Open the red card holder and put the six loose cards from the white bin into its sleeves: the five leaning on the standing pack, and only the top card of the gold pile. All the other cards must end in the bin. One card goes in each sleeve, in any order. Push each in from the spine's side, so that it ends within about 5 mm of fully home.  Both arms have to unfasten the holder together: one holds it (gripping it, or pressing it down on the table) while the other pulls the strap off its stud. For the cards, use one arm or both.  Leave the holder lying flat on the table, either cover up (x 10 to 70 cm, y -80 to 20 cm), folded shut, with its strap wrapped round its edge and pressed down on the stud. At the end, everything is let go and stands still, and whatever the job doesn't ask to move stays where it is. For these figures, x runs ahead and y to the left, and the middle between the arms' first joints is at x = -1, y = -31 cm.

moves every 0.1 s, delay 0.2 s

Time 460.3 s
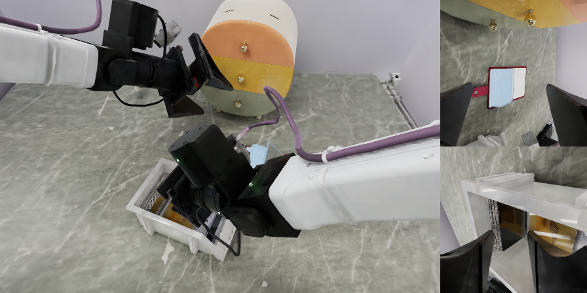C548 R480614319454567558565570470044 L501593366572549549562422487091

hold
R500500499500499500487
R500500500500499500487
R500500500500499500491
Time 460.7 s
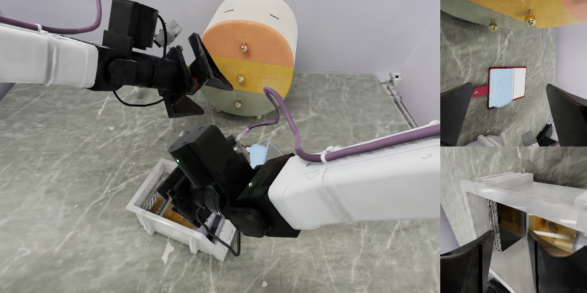C548 R480615318454568558565570470042 L501593366572549549562422487091

hold
hold
hold
hold
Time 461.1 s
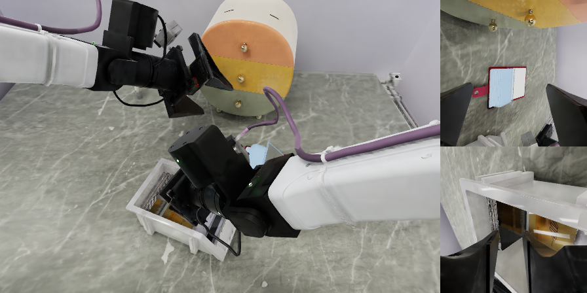C548 R479615318453568557565570471032 L501593366572549549562422487091

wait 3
R502502499500501499500
R503504498499501498500
R505503497498501497500
R507503497498501497500
R508503496498501496500
R508501496498501496500
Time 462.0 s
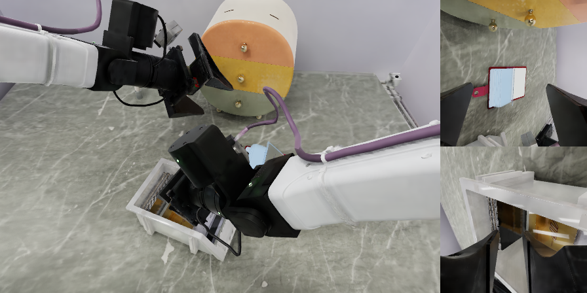C548 R480615318454568557566569471032 L501593366572549549562422487091

R509500496498501496500
R509498495498501496500
R509496496498501497500
R508493496499501498500
R506494497
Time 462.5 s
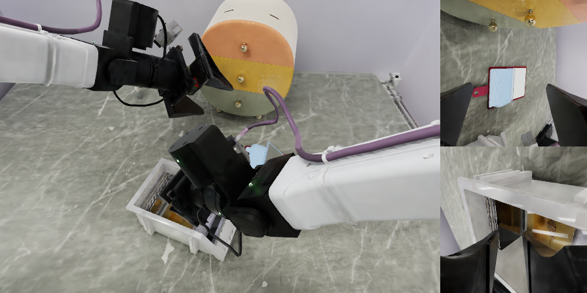C548 R480615318454569556566569471032 L501593366572549549562422487091

R505494498
R504494499
R504493499
R504493499
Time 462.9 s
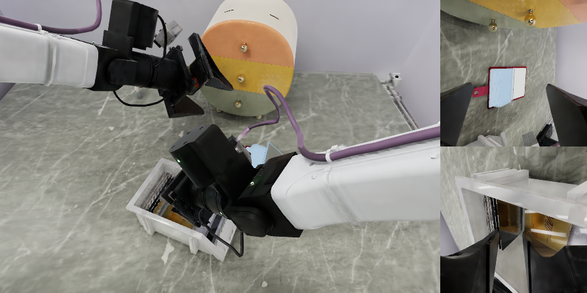C548 R481615317455569556567568470032 L501593366572549549562422487091

R504493499
R503494499
R502495500
R501498501
